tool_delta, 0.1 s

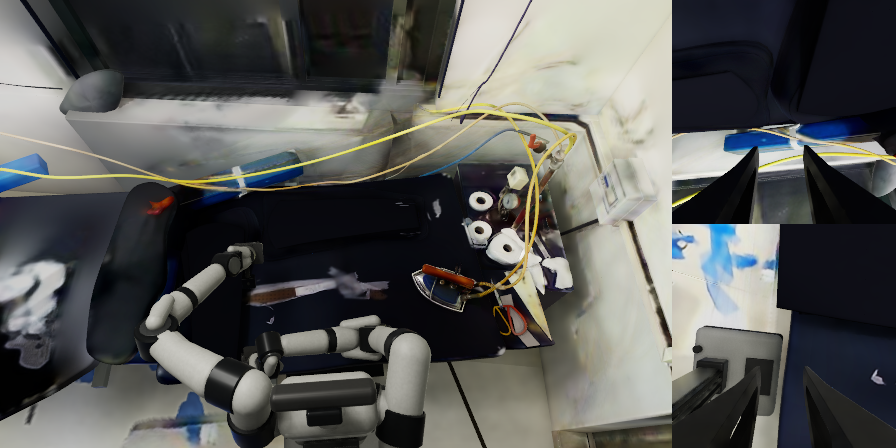R -284 1225 226, -41 91 -2, -18 -6 98, 34. L -322 1203 610, -13 81 58, -99 -8 -11, 35. Camera 1386, -2 86 51, 100 2 0

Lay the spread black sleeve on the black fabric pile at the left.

done
